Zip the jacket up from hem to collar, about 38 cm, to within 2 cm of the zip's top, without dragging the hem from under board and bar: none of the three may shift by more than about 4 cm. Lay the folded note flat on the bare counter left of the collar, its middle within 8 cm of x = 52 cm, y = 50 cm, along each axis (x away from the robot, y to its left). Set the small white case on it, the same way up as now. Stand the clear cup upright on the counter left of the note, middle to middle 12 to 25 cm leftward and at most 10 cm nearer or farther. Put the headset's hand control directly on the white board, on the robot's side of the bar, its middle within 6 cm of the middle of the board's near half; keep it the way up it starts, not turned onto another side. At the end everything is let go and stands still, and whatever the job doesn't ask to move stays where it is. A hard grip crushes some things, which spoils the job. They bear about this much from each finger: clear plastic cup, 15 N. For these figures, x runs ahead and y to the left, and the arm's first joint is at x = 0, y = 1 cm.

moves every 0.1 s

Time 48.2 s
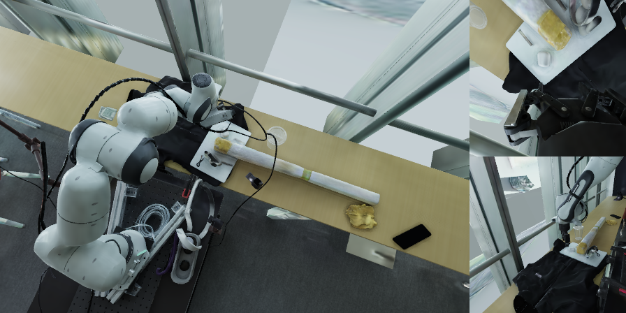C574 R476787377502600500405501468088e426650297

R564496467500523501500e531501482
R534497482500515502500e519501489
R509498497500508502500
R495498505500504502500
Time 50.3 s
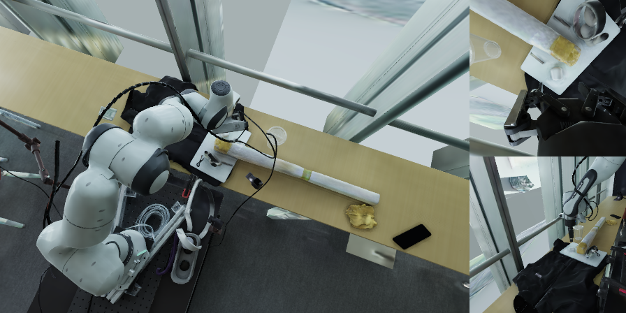C574 R488786371500600500401500484087e433651293

R498520498500489500475
R497528498500487500478
R498532500501486500489
R500532503503490500500
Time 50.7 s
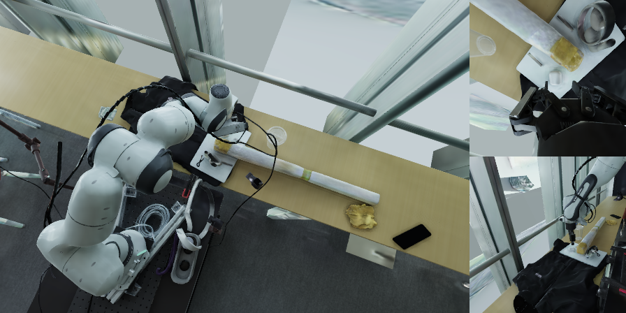C574 R487792369500600497403499475063e434653294

R502531505503493499500
R503529506503495499500
R503528506503496499500
R503527507503497499500
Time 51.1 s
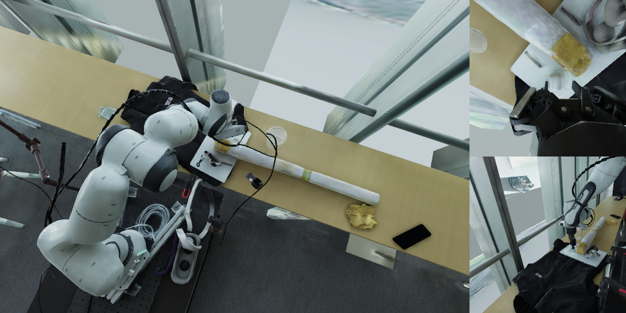C574 R486802368500600497404499472063e436660296

R503526506503497499500
R503522506503497499500
R503518506503497499500
R503511507503497499500
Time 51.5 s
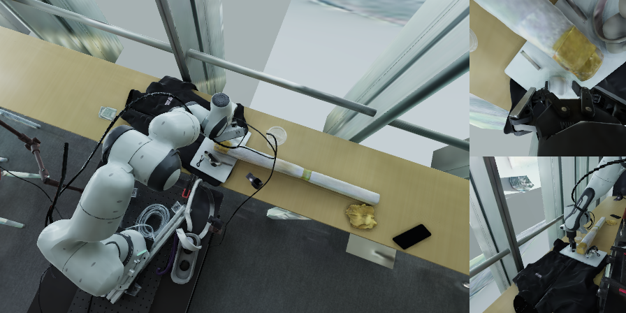C574 R486808368499600497404499472063e437664298

R503505506503497499500
R503502506503497499500
R502500505503497499500
R502500505503497499460
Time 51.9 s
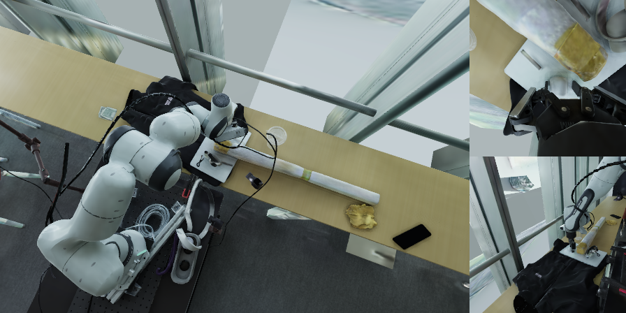C574 R487809369500600497404499471062e437666298

R501501504503497499460
R501501503502498500460
R500501501502499500460
R499501500501499500460
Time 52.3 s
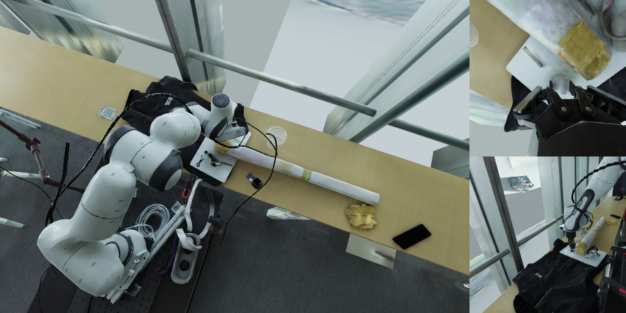C574 R487809370501600499405500469043e438666298

R499501500501500500460
R498501499500500500460
R498501498
R498501498
R498501498
R498501498
R498483498
R498465498
R492448500
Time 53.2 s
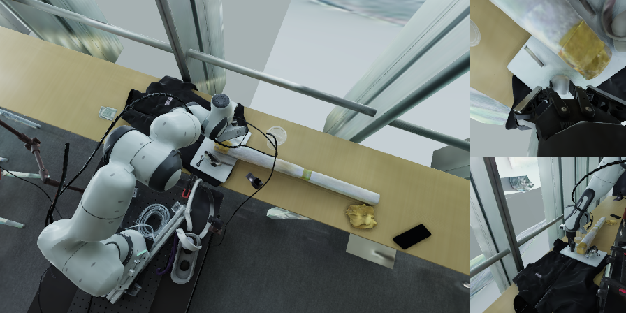C574 R488807371501600500405501469043e437664297

R487433502
R471426505
R456425506498501502490
R460444502497502502490
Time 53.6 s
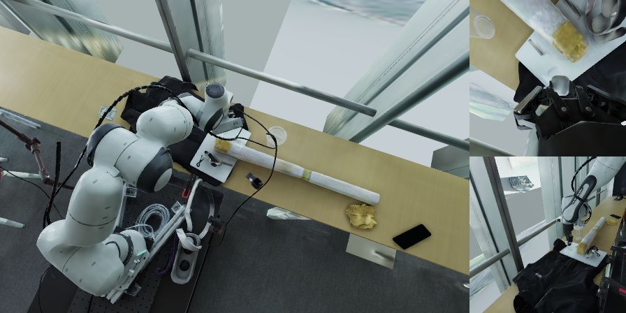C574 R484792375502600503406503467043e434654295

R471463496496503502490
R485479490496503501490
R495489488496504501490
R499491489497504501490
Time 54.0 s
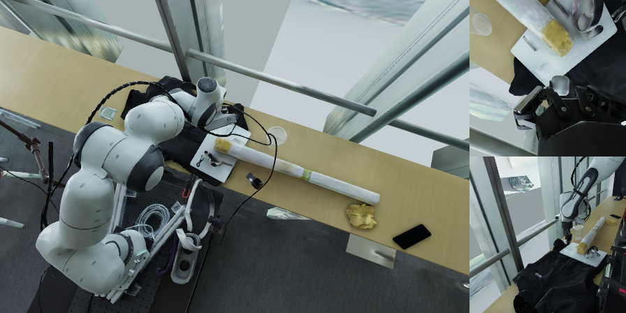C574 R477785376501600502406501467043e430648294

R500490492497504501490
R500489495498503501490
R499490497
R498493499
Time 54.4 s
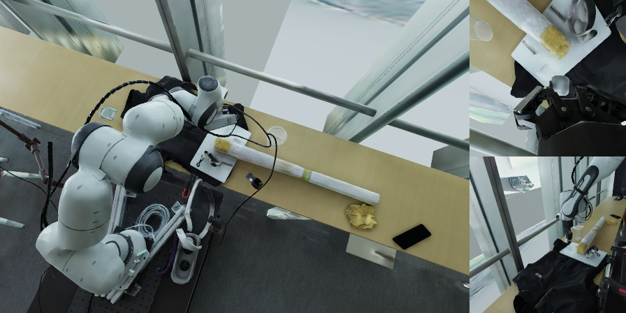C574 R477783374500600500405500469043e430646293

R498498499
hold
R499503500
R500502501
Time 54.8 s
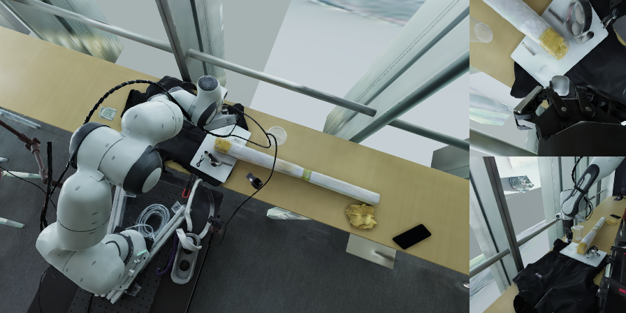C574 R476782373500600500405499470043e429645293

R500502502
R501501503
R501501502
R502501502
R502501502
R502501502
R502501502
R501501502
R495502507e497503504
R478503520e490506510
R451506538e479510518
R418509556e465515527
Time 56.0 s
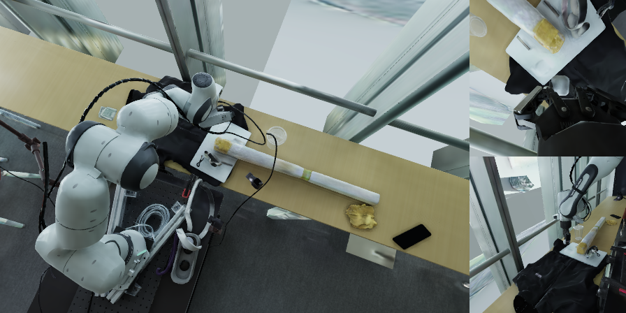C574 R468782379500600500405500469043e425646295

R386513569e452521534
R411512553e462519527
R395514552e454523528
R378515548e446526526
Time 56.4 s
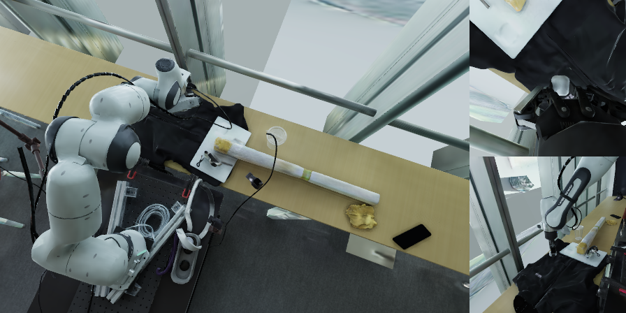C574 R433785397500600501405500468043e410650303

R348517546e433530525
R383514533e448525519
R370515524e441527515
R364516513e438529510
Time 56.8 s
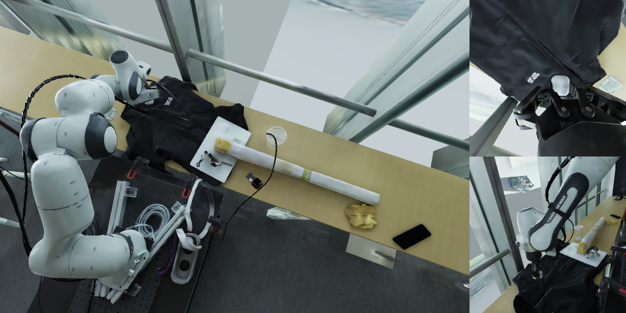C574 R388788406499600501405500468043e391655308

R350516504e431531505
R390513501e449525503
R394513493e450525499
R408513489e456524497
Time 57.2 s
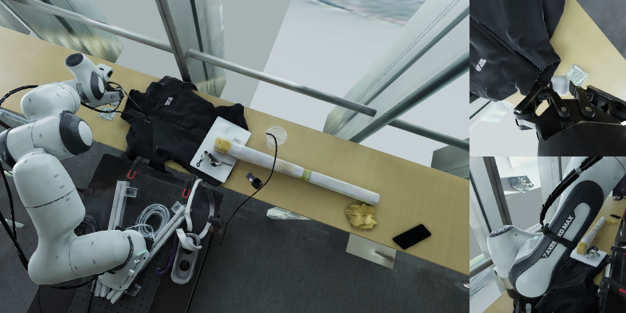C574 R346791404499600501405500468043e373660308

R419511487e462522496
R440510489e471519497
R469507495e484515499
R493505501
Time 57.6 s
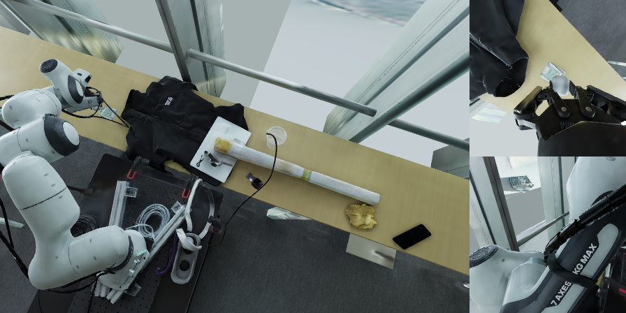C574 R326793400499600501405500468043e364664306

R507504505
R510503505
R506503503
R502503502
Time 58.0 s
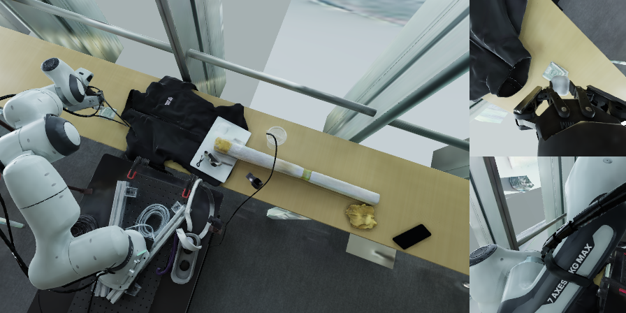C574 R328793401500600501405501469043e364665306

R499503501
R497502500
R497501499
R498500499
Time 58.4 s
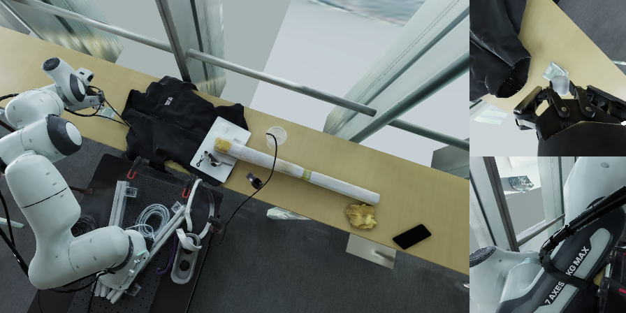C574 R328794401500600500405500469043e364666307

hold
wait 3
R500510499
R498522500
R497532500
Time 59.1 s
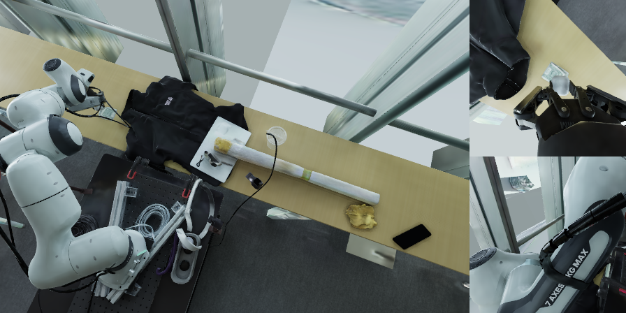C574 R328797401500600499405500470043e364668307

R496539503
R496540505
R496539507
R496533509
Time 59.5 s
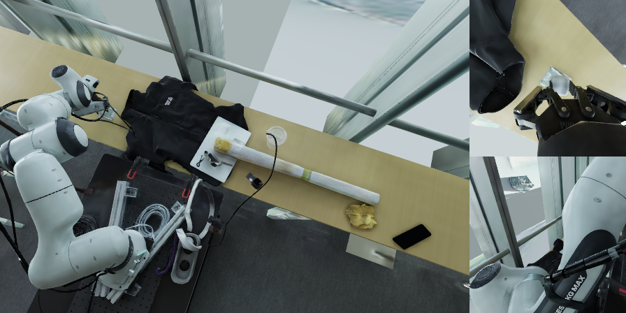C574 R328806399501600497405500469043e363675309

R496528510503500500490
R496522510503500500490
R496518509503500500490
R496512508503500500490
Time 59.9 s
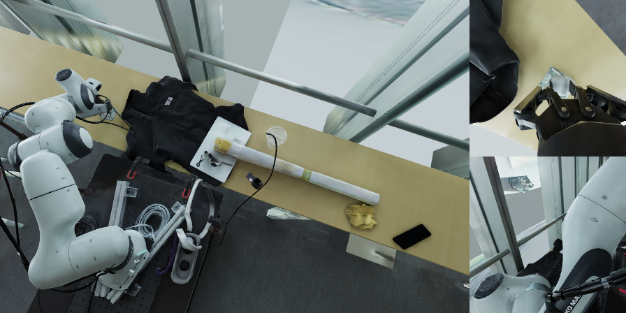C574 R327814400501600497405500469043e363682309

R497507507503500500490
R497504506503500500490
R498502506
R498501505503500500540
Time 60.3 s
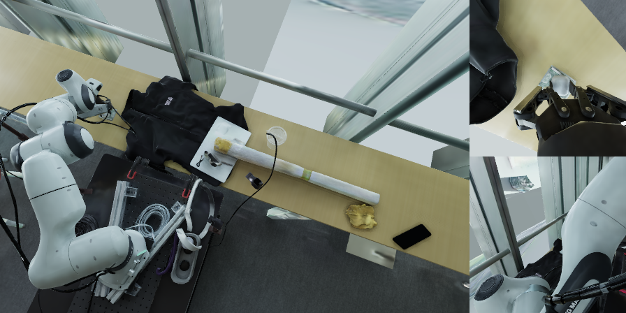C574 R327815401501600497405500469043e363684310

R498502505503500500540
R498502504503500500540
R499502502502500500537
R500502501501500499527
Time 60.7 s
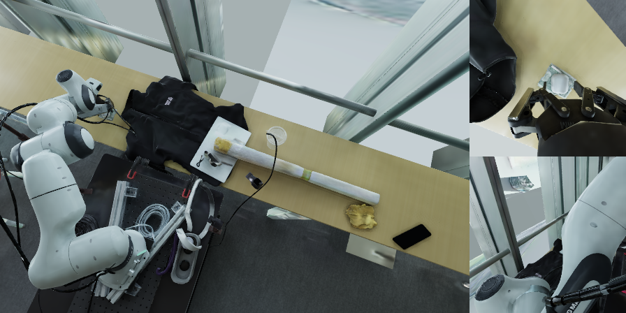C574 R327815402500600499405500470075e363684310

R500501500501500499518
R501500500501500499508
hold
R503500500
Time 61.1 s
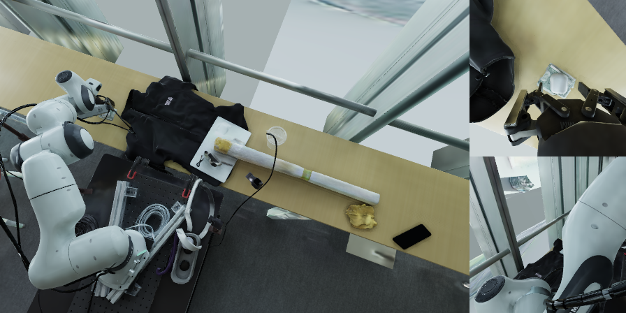C574 R326815402500600500405500470088e362684309

R503500499
R502500499
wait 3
R502481498
R503462498
R508445495
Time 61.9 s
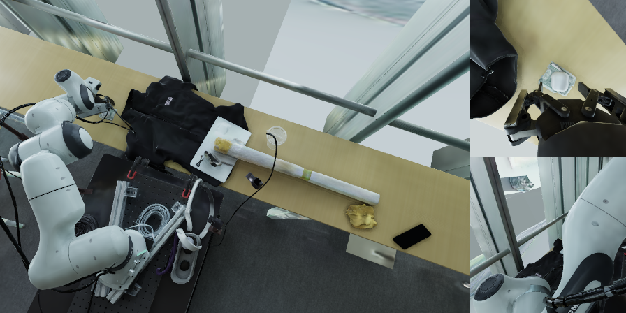C574 R327812403501600501405501470088e362681309

R514433491
R520428485
R524429480497499500500
R526431476496499500500
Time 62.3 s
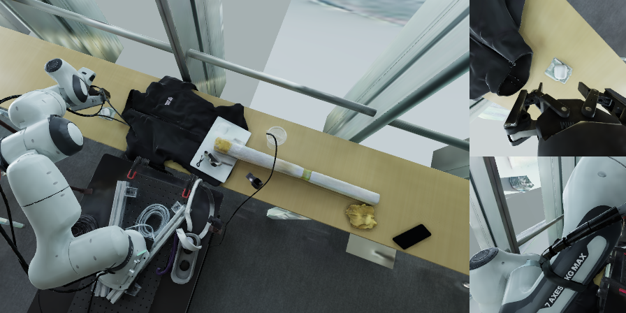C574 R330794404501600504404502471088e364666307

R527432474495498500500
R521451475495497500500
R514469478495497500500
R508485480496497500500
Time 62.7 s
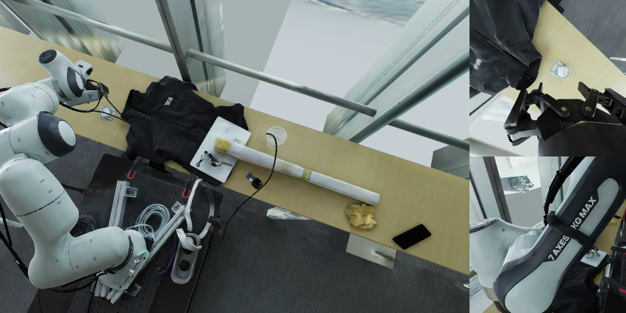C574 R335780402501600503404502472088e367654303

R504494483496497500500
R503497487496496500500
R502495490497496501500
R501493493498497501500
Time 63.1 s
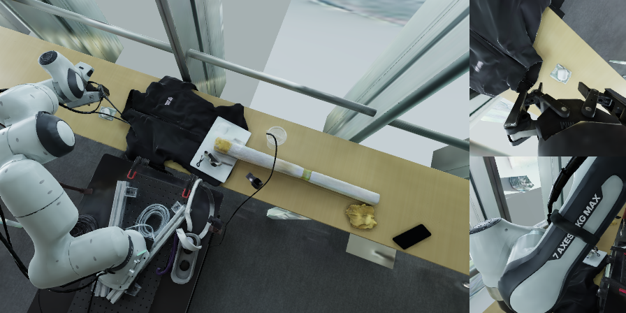C574 R336781399501600501405502470088e368652303

R500493495
R500494496
R500497498
hold
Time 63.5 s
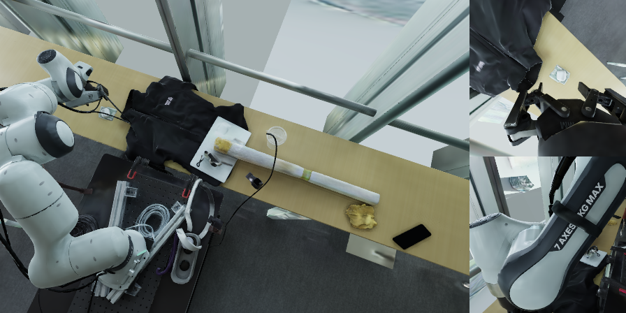C574 R336778398501600500405501469088e368650302

R499502500
R499503501
R499503501
R499502502
R499502502
R499502502
R499502502
R499502502
R503503503500500499500e500504502
R516505506500498497500e504505504
R537509509499495494500e510507507
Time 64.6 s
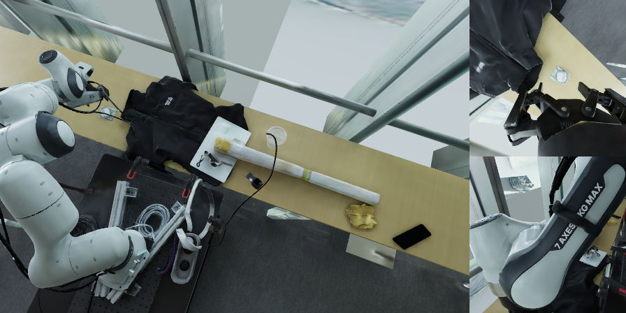C574 R338779398501600500405501468088e370651302

R564513513498491489500e518510511
R590517515497487485500e525513514
R612519516495485482500e532516516
R629520514493482479500e537520517
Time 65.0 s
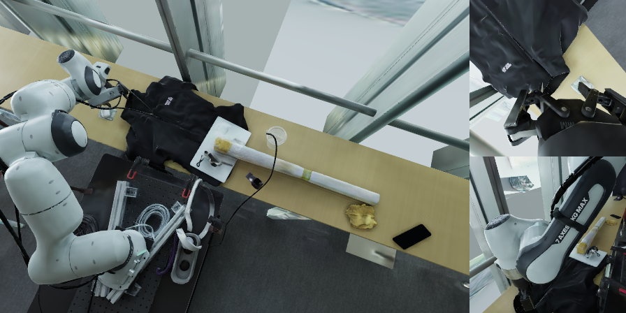C574 R365784400516599497411513457088e377653305

R643519511490481477500e542522517
R601513508493486483500e529519513
R608511505491485482500e532520511
R622509498488483479500e536521510
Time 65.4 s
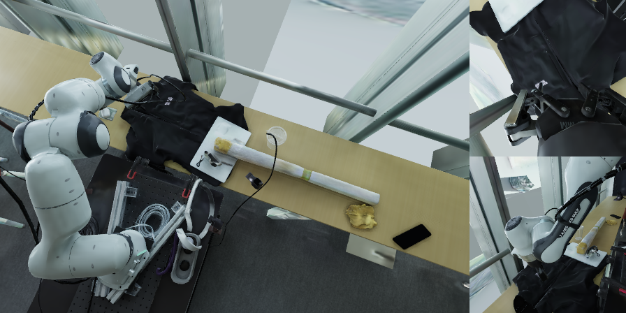C574 R399788400533594492421523444088e388656309

R648506491484480476500e544524509
R611505494488486483500e535520507
R620503489485486482500e539522505
R628498482482485480500e541524503
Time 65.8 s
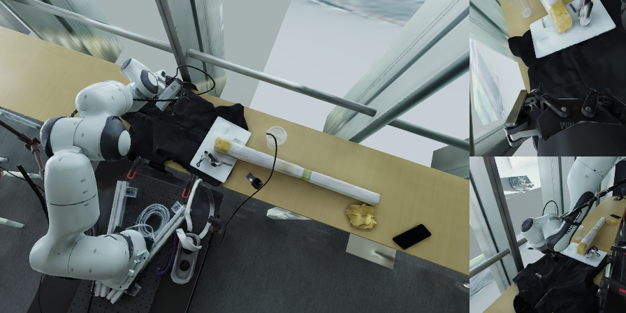C574 R444789393555582485439527426088e402661310

R643494473478483477500e546526500
R604497482484488484500e535521500
R604496477483489485500e537522498
R604491473481489483500e536522496
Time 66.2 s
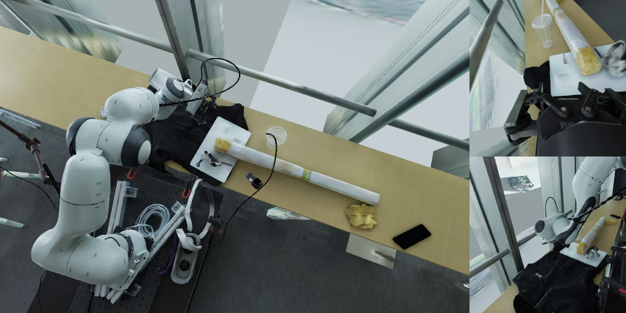C574 R482787383571567478454521414088e415665308

R610486468478488482500e538523493
R609486465478489483500e540523491
R598487466480491485500e537522490
R580489472483492488500e531520491
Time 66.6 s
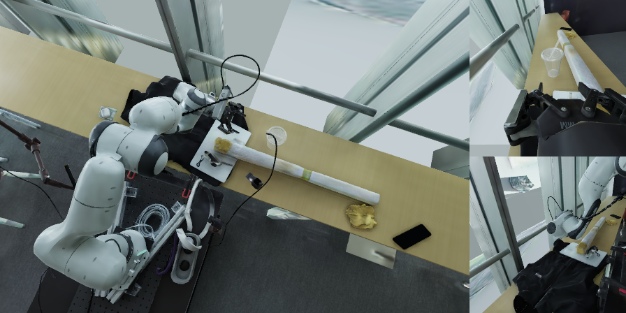C574 R515783369583548473465507407088e426670305

R558491481487494490500e522517493
R535493493491495493500e513514496
R515495503495497495500e505511500
R504497509497498497500
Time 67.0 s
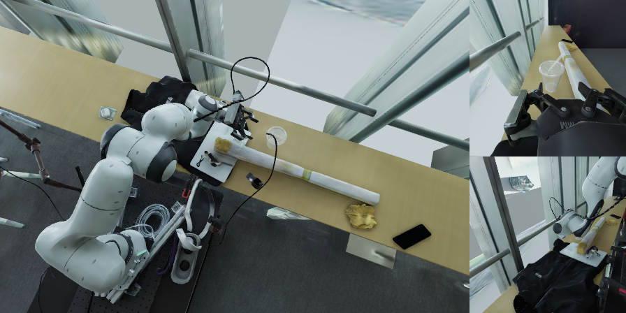C574 R527781362586541471468500405088e432672303

R499498511499498498500
R500499510
R501499509
R502499508500498497500
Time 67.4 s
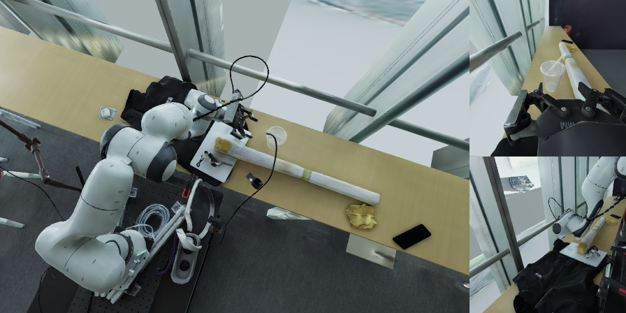C574 R527781363587541471469499405088e432672303

R502500507
R501501505
R500501503
hold
